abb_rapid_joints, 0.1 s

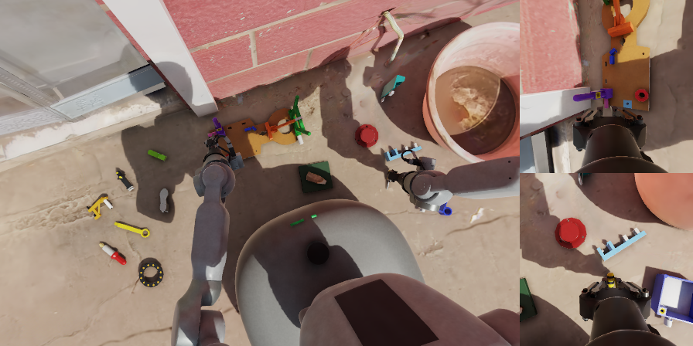R joints 0 33 -108 97 142 21 26, 219 -363 17, 16 -9 -98, -51 -86 0, 16. L joints 51 -70 -3 -77 64 20 44, 527 197 67, 53 0 -85, -85 2 -53, 18. Camera 312 99 1142, 5 -2 -100, -32 -95 0
T_ROB_R: MoveAbsJ [0.1,33.3,-108.1,96.8,141.6,20.5,26.3], vmax, fine, tool0;
T_ROB_R: g_MoveTo 16.3;
T_ROB_L: MoveAbsJ [51.2,-70.0,-2.9,-76.7,64.2,20.5,44.2], vmax, fine, tool0;
T_ROB_L: g_MoveTo 18.5;

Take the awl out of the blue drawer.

T_ROB_R: MoveAbsJ [-0.3,33.3,-107.9,97.0,141.7,21.6,26.3], vmax, fine, tool0;
T_ROB_R: g_MoveTo 30.2;
T_ROB_L: g_MoveTo 18.2;
